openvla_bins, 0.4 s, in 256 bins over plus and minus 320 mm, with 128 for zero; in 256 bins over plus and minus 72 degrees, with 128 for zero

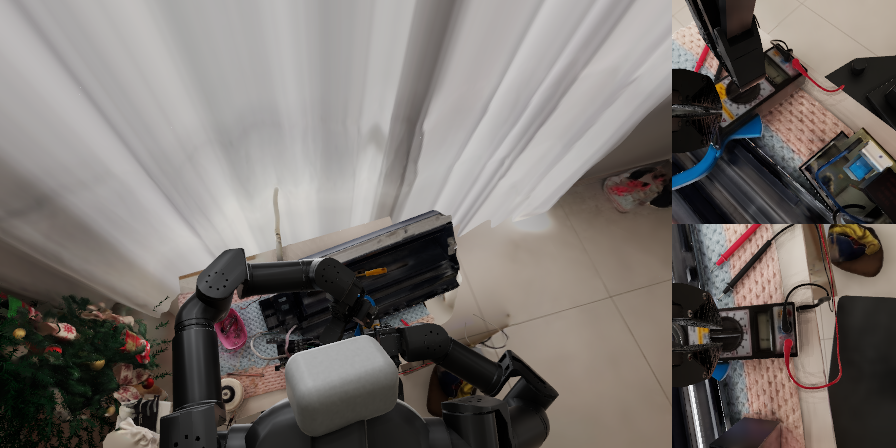R 115 341 1205, -4 20 98, -99 13 -7, 14. L 90 302 1215, 25 51 83, -82 -35 46, 0. Camera 1312, 1 -41 -91

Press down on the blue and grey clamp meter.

128 128 129 128 128 127 35 130 129 130 128 127 131 0
